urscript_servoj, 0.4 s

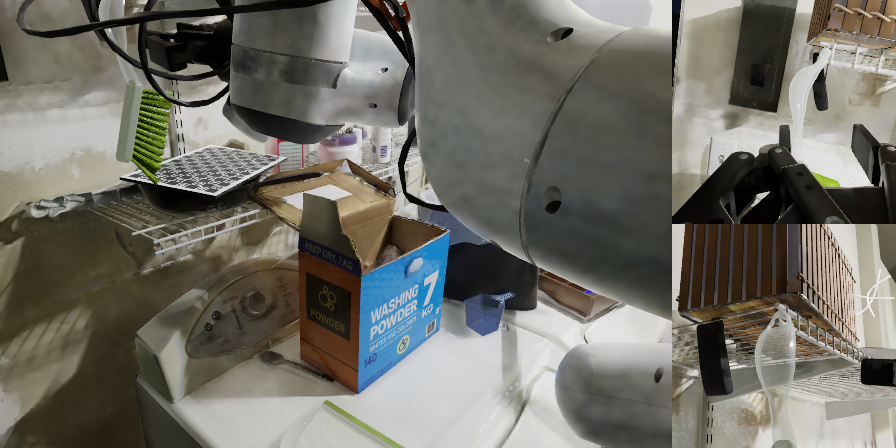R joints -59 -57 59 -118 142 161 76, 594 200 607, 97 17 15, 14 -97 19, 50. Camera 6 513 585, 64 -68 -34, -73 -69 0
servoj([-1.0293, -1.0018, 1.0342, -2.0571, 2.4811, 2.8163, 1.3218])
rq_move(111)

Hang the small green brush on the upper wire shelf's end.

servoj([-1.0141, -1.0269, 1.0149, -2.0942, 2.4782, 2.7845, 1.3271])
rq_move(110)
